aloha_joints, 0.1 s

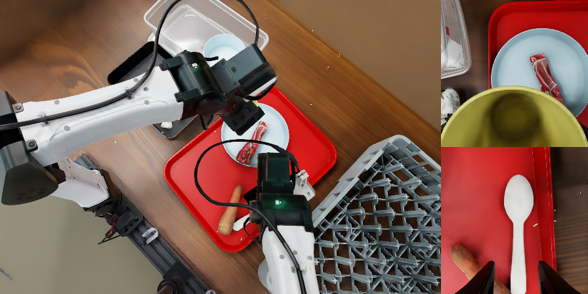R joints 41 98 70 -54 7 54, 259 -45 92, 16 0 -99, -23 -97 -4, 33. L joints -17 91 78 -53 -7 -10, 364 149 186, 43 -2 -90, -11 -99 -3, 75. Camera 142 4 772, 20 18 -96, 70 -72 1
[-0.304, 1.582, 1.357, -0.918, -0.125, -0.172, 0.79, 0.718, 1.715, 1.216, -0.942, 0.129, 0.942, 0.35]

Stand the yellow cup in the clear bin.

[-0.167, 1.576, 1.386, -0.903, -0.055, -0.071, 0.36, 0.724, 1.769, 1.156, -0.875, 0.127, 0.959, 0.35]
